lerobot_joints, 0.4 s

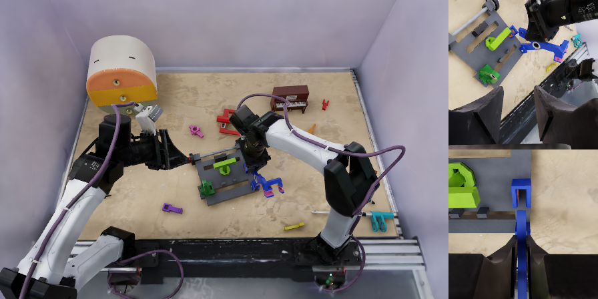R joints 40 102 78 -56 4 23, 256 -87 93, 17 6 -98, 29 -96 -1, 10. L joints -17 53 54 -37 34 -23, 211 127 252, 47 -73 -50, -40 -67 62, 38. Camera -162 13 966, 49 -1 -87, -1 -100 0
{"right_j1.pos": 40.3, "right_j2.pos": 101.9, "right_j3.pos": 78.0, "right_j4.pos": -55.6, "right_j5.pos": 4.2, "right_j6.pos": 22.7, "right_grip.pos": 11, "left_j1.pos": -17.5, "left_j2.pos": 52.7, "left_j3.pos": 53.5, "left_j4.pos": -36.9, "left_j5.pos": 33.9, "left_j6.pos": -22.9, "left_grip.pos": 42}

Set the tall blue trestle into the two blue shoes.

{"right_j1.pos": 38.3, "right_j2.pos": 111.3, "right_j3.pos": 87.9, "right_j4.pos": -63.5, "right_j5.pos": 1.3, "right_j6.pos": 21.0, "right_grip.pos": 0, "left_j1.pos": -17.5, "left_j2.pos": 52.7, "left_j3.pos": 53.5, "left_j4.pos": -36.9, "left_j5.pos": 33.9, "left_j6.pos": -22.9, "left_grip.pos": 43}
